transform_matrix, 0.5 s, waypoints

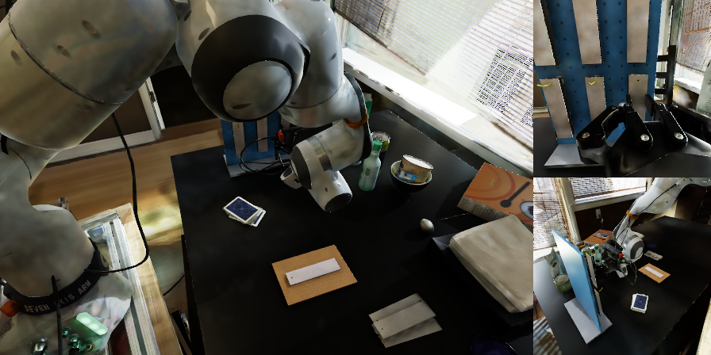R 611 256 148, 24 97 1, 97 -24 -1, 31. Camera 160 -400 626, 37 66 -65, 86 -51 -2
matrix: 0.010 0.971 0.239 0.611 -0.011 -0.239 0.971 0.256 1.000 -0.012 0.008 0.148; gripper: 0.031

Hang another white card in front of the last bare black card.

matrix: 0.003 0.973 0.232 0.612 -0.006 -0.232 0.973 0.266 1.000 -0.004 0.005 0.146; gripper: 0.044
